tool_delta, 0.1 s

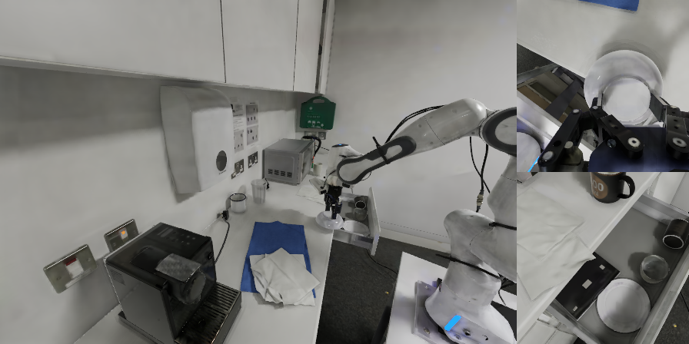R 349 532 803, 0 100 -3, -7 2 100, 67. Camera 606, 0 36 93, 100 0 0

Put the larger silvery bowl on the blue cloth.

R516475494497500521461
